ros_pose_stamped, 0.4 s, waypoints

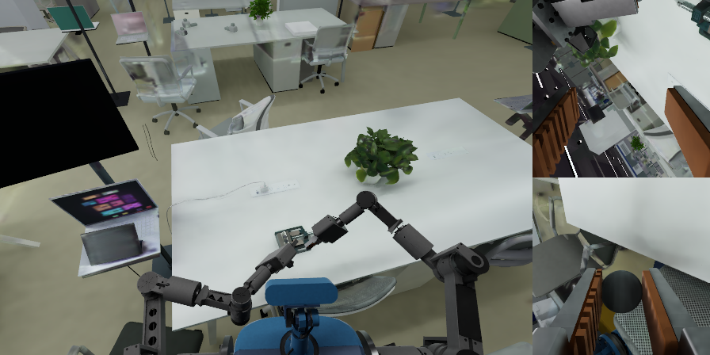R 407 -108 217, -27 71 -65, 13 -64 -76, 18. L 385 -27 272, 72 -60 -35, 6 55 -83, 43. Camera -41 78 1137, 67 -2 -75, -3 -100 0
right_pose: {position: {x: 0.4067, y: -0.1075, z: 0.2169}, orientation: {x: -0.901, y: -0.116, z: 0.096, w: 0.407}}
right_gripper: {position: 0.0181}
left_pose: {position: {x: 0.3852, y: -0.0270, z: 0.2718}, orientation: {x: -0.162, y: 0.805, z: -0.444, w: 0.359}}
left_gripper: {position: 0.0425}

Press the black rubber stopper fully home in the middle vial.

right_pose: {position: {x: 0.4660, y: -0.1041, z: 0.1131}, orientation: {x: -0.963, y: -0.137, z: -0.027, w: 0.231}}
right_gripper: {position: 0.0124}
left_gripper: {position: 0.0420}
